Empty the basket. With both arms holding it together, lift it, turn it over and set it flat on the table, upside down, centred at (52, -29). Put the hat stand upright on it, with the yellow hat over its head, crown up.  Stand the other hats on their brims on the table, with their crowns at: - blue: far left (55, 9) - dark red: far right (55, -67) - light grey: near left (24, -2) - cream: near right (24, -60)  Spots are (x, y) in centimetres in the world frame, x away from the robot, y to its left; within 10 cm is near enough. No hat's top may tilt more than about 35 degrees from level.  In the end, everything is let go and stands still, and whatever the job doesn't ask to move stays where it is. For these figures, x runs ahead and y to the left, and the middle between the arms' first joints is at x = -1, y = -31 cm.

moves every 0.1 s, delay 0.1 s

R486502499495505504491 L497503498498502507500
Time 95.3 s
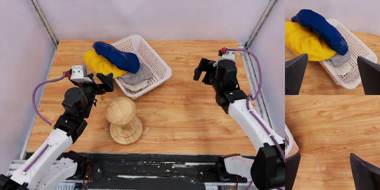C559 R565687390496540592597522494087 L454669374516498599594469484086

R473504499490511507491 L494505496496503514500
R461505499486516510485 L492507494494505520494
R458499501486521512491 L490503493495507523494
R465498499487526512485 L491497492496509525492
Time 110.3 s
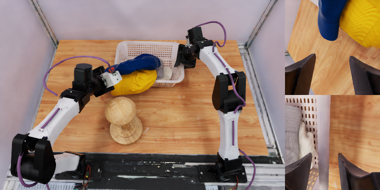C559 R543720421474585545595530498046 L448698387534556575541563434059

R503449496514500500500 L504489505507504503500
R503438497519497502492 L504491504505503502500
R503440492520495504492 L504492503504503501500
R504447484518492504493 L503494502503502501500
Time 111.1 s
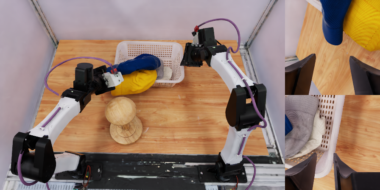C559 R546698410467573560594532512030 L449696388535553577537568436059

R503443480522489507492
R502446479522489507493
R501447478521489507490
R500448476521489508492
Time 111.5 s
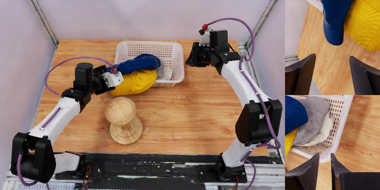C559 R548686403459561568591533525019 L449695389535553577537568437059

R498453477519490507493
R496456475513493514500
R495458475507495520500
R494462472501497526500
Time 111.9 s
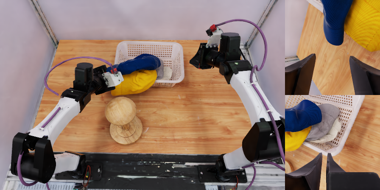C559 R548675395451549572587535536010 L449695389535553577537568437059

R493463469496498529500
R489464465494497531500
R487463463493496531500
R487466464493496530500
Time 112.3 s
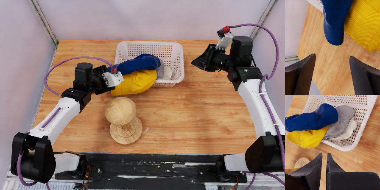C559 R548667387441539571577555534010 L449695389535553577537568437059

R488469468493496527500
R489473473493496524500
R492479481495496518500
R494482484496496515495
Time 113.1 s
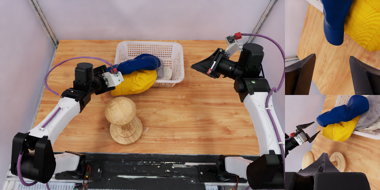C559 R544657375429526566554580527000 L449695389535553577537568437059

R497486488499497510500
R498487488499497509500
R498487489499497508500
R499489492500498506500
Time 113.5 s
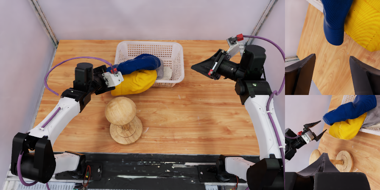C559 R543655372427523564549583526000 L449695389535553577537568437059

R499491494500498505500
R500493496501498504500
R500494496501498504500
R500494496501498503500
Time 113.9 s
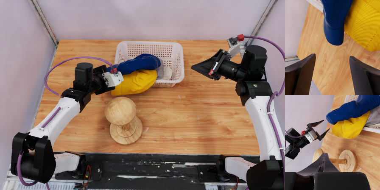C559 R543654371426522564547585525000 L449695389535553577537568437059

R500495496501499503500
R500494497
R500496497
R500497499
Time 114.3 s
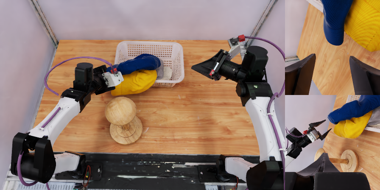C559 R543653371425520563545586526000 L449695389535553577537568437059

hold
hold
R500502501
R500502501
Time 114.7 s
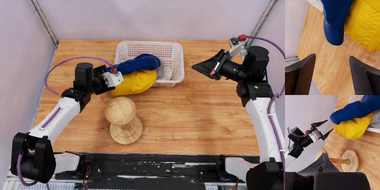C559 R543652370425519563544586527000 L449695389535553577537568437059

R500502501
R500502501
hold
R500502501
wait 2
L503504507
L506509514
L509513521
L511517525
L512515525
L511509523503501499500
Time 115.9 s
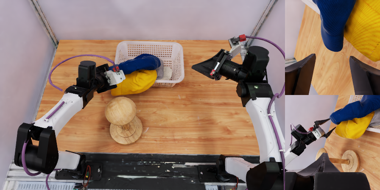C559 R543652370425519563544586527000 L451699393535555576536567435059

L510505521504501499500
L508502516504500499500
L508502514503500499500
L507502513
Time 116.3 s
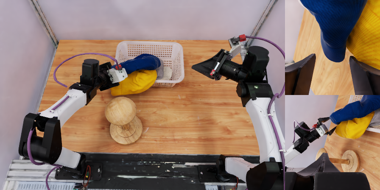C559 R543652370425519563544586527000 L452702397535554576536567435059

L507504513
L507506512
L507507512
L508508511
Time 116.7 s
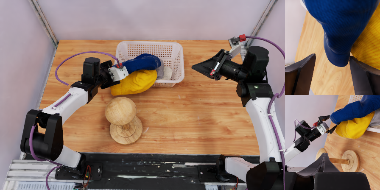C559 R543652370425519563544586527000 L453702400535553577537568436059

L508507508
L507507505
L507506503500502500460
L506506503500502500460
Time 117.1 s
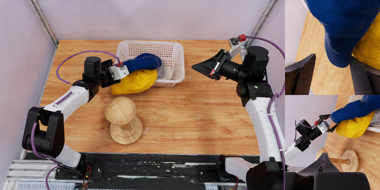C559 R543652370425519563544586526000 L453702402535553577537568437053

L506506503500502500460
L506505503501501500471
L505504503501501500471
L503503502500501500471
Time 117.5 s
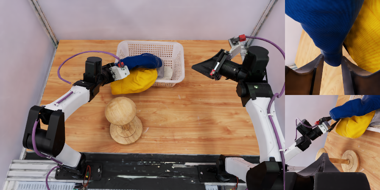C559 R543652370425519563544586526000 L455703402535553577536568437030

L501502501
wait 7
L499501498
L499501498
L500501498
L500501498
L499501499
L499484499
L498466499
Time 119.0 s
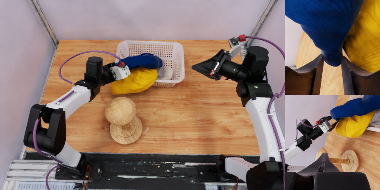C559 R543653370425519563544586526000 L455703403536553577536568437030

L497449499
L496437498
L496432496
L497432494
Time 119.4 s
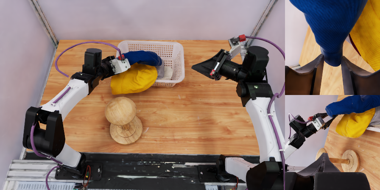C559 R543653370425519563544586526000 L456692404536554576536567435029

L497443493505506500490
L497455492507512501490
L497464491510518502490
L497464494513522502490
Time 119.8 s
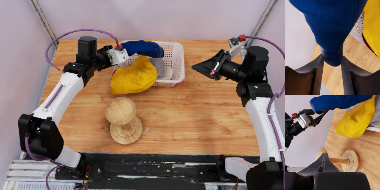C559 R543653370425519563544586526000 L456677404540552575532569435029

L501458496517524501490
L504452496520526500490
L507449495522526500490
L507448495524527499490
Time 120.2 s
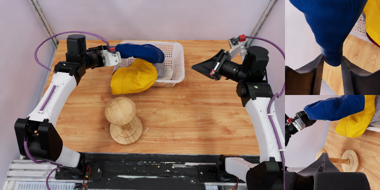C559 R543653370425519563544586526000 L454671403554547570518575436029

L507448495525526499490
L507449495526526499490
L507446495528525498490
L508447495529525498490
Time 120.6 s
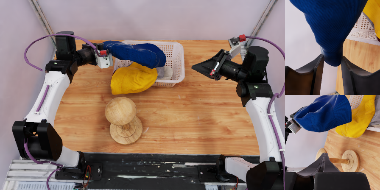C559 R543653370425519563544586526000 L455663403569535563506584446029

L507450495529524498490
L507452495528523497490
L506456496528522497490
L505459496527521497490
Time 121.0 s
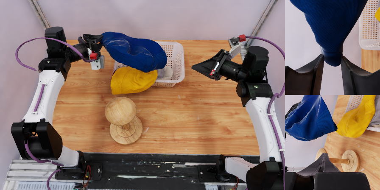C559 R543653370425519563544586526000 L456651403582520554499594467029

L504460496528520496490
L503459495528520496490
L502467495522514497490
L501479494514509498490
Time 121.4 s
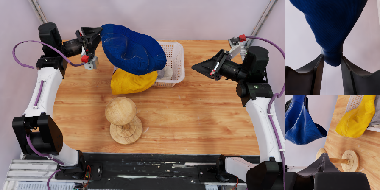C559 R543653370425519563544586526000 L457641403591505541499599490029

L499487495507505499490
L498493497503502499490
L496497499
L495498500
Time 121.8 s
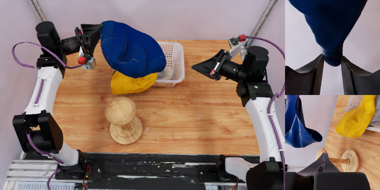C559 R543653370425519563544586526000 L459637402594501535499600500029

L495500501
L497501501
L499502501
L500502500
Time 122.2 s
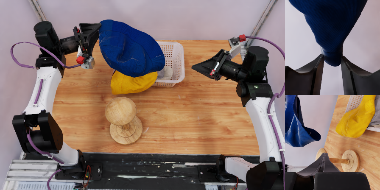C559 R543653370425519563544586526000 L457636402593500536500600500029

L500502500
L500502500
L500502500
L500502500
L500502500
L500502500
L500502500
L500502500
R487493502496498503500 L500502500
R474486504492497506500 L500502500
R464479506489497509500
R458469507489497511500
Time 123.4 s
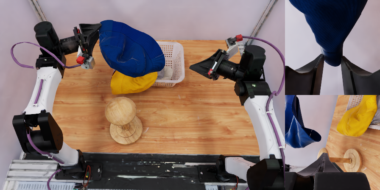C559 R539653371423521560541588522000 L457637402593500536500600499029

R459464507489498511500
R462464508489499511500
R461466508487499511500
R460468508486499511500
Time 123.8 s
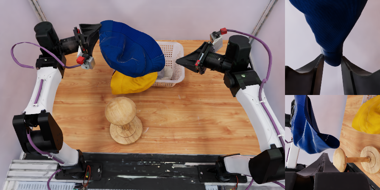C559 R526647373418520554532594513000 L457637402593500536500600499029

R462469507486499511500
R463483509489500509500
R465496510491501508500
R470512510495502505500
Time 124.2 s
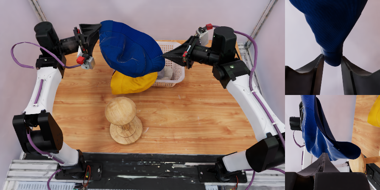C559 R514643375415521548524597499000 L457637402593501536500600499029

R474520512500502504500
R481527510502502503500
R484530509503502503500
R485529507504501503500
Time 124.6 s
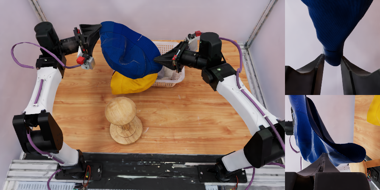C559 R508652377415523548522597493000 L457637402593501536500600499027

R485529504505500502500 L500498500
R488517502505500502500 L500498500
R488517501504499502500 L500498500
R489516500503499501500 L500498500
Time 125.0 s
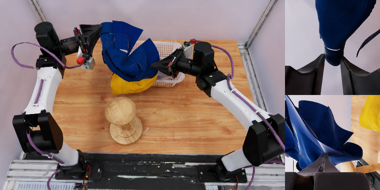C559 R505661379416521549521598494000 L457638402593501536500600499027

R489521499 L500498500
R489519498 L500498500
R491517499 L500498499
R493508502503500501500 L500498499
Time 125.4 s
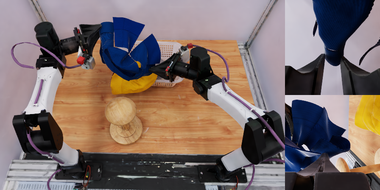C559 R503668378415522548521598493000 L457638402593501536500600499027

R494505501504500502500 L500498499
R493506501504500502500 L500498499
R493507500503500501500 L500498499
R492506500503500501500 L500498499
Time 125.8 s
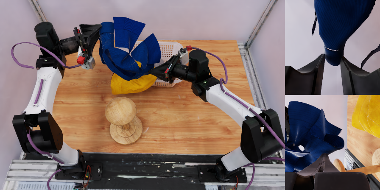C559 R503671379415521549521598494000 L457638402593501536500600498027

R492505500 L500498499
R493504500 L500498499
R494502501 L500498499
R495500500
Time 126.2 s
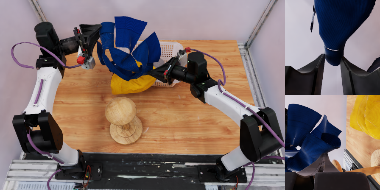C559 R502673379415521549521598495000 L457638402593501536500600498027

R495498500
R495498500
R495498500
R496499500
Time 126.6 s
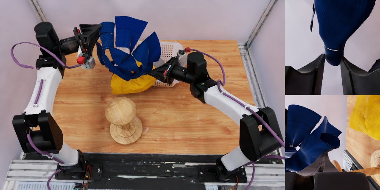C559 R502673379415520549521598496000 L457637402593501536500600499027

R497499500
hold
hold
hold
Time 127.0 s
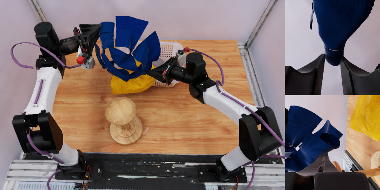C559 R501673379415519549520598497000 L457637402593501536500600499027

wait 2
R514497493
R527495487
R540493482
R537485483
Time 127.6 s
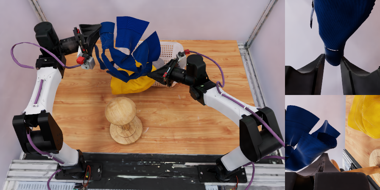C559 R503675377415521549521598494000 L457637402593501536500600499027

R532484475503500502515
R524491463503498503515
R522500458501497503514
R517499456502498506522
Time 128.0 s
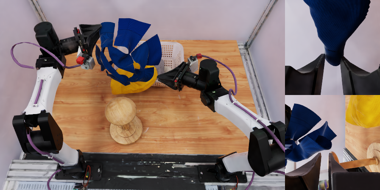C559 R513675368416520551519598493015 L457637402594501535500600498027

R512495457503500508521
R508496460504500508515
R506495460504501509523
R502495460505502509522
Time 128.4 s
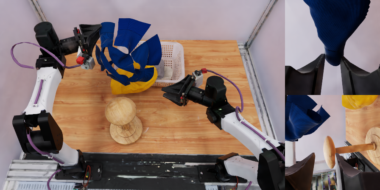C559 R517678357415516550515599493039 L457637402594501535500600498027

R502497464504503508516
R495497466504504508516
R489496469504505508514
R488498476503505507510
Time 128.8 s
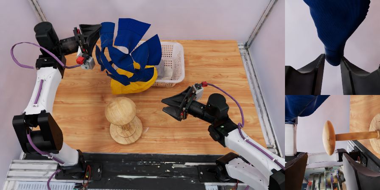C559 R515681343414510549509599495067 L457637402594501535500600498027

R483498482502505506500
R479496490503507505500
R482494495503507504500
R478497495503507504507
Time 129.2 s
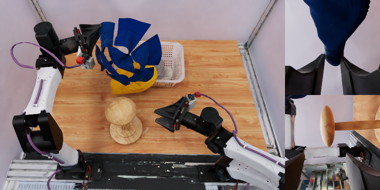C559 R507683333412507547505600495072 L457637402594500535500600499027

R476497499503508504507
R480496501503508504505
R475495496503506504500 L491504502495494499490
R474489498504507506500 L481508503489489499490
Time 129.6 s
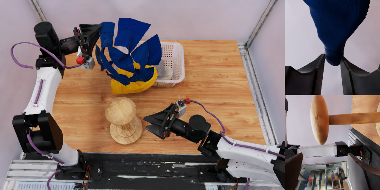C559 R499687329413508548507600495079 L457637402593500536500600499027

R478487499504506506500 L481509503489489499490
R486483503504506506500 L475514503485486498490
R497473512505507508500 L473518504482484497490
R500470513505506509500 L468522505479481495490
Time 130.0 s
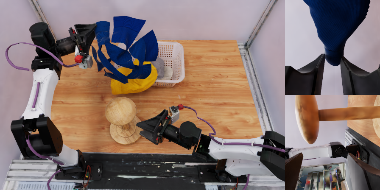C559 R493691325414510550508600495079 L452637402589503545500600493027

R499474509504503507500 L464525505477479493490
R498477507503502506500 L464527505476478492490
R498481506503502504500 L464531505476478491490
R499486505502502503500 L475532505479484492490
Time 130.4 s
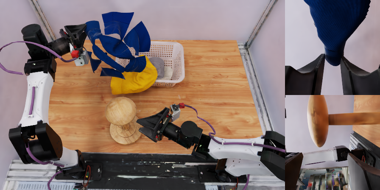C559 R492687327415504552504600497079 L442638403579507561507598481027

R501493503 L476533505480485491490
R502497501 L479532504482486491490
L478531503483486491490
L483526502486489493490
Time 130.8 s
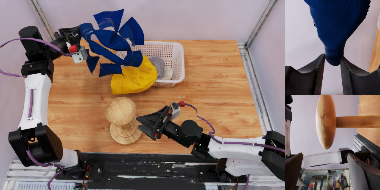C559 R492683328415501553501600499079 L434643404568511572516594470027

R500503500 L486523501488491494490
R500504500 L488522501489492494490
R499505500 L488522501490492494490
R499505499 L488521501490492494490
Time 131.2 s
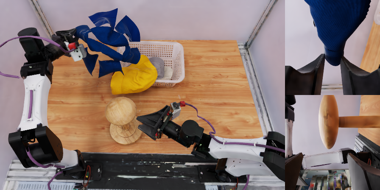C559 R492683328415501553500600499079 L431644405563514576521592466027

R499504499 L489521500490492494490
R500504500 L489521501491492494490
R500504500 L490520500491493494490
R500504500 L493519500493495495490
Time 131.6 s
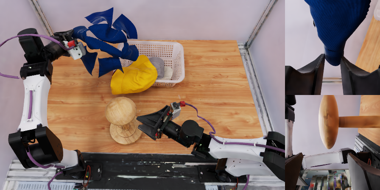C559 R492683328415501553500600499079 L429646405558516580526589464027

R499504500 L495516499494497495490
R500503500 L497516499495498496490
R500503500 L498514499495499496490
R500503500 L499514499496499497490
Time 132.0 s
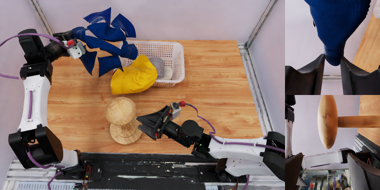C559 R492683328415501553501600499079 L427647405556516581528588462027

L499514499496499497490
L499512499496500497490
L499506500
hold
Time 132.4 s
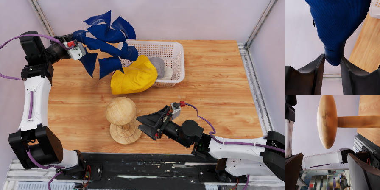C559 R492683328415501553501600499079 L427650405556518581531586459027

hold
L502500500
L502500500
L502499500
L502500500
L502500500
hold
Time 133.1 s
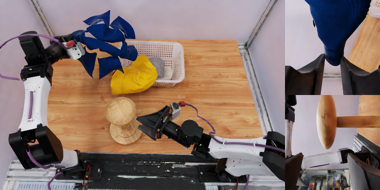C559 R492684328415502553501600499079 L427651405556518581532586459027

hold
hold
hold
hold
